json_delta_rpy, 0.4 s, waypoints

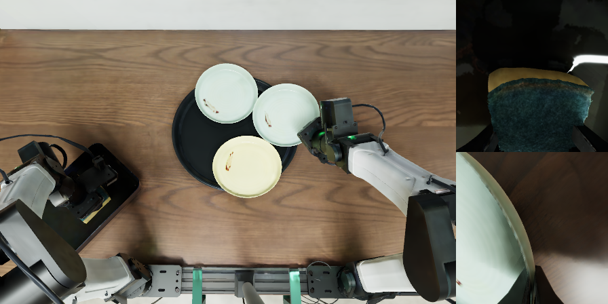R 365 -179 44, 46 12 -88, -64 -65 -42, 4. L 190 396 25, -2 -2 -100, -66 -75 2, 41. Camera 64 36 787, 33 1 -94, 1 -100 0

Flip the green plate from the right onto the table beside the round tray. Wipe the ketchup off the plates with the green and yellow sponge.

{"right": {"position": {"x": 8.9, "y": -9.0, "z": 19.3}, "rotation": {"roll": -0.1, "pitch": -0.3, "yaw": -0.1}, "grip": 0.00}, "left": {"position": {"x": 9.8, "y": 7.4, "z": 49.3}, "rotation": {"roll": 0.3, "pitch": -0.2, "yaw": 0.0}, "grip": 0.31}}
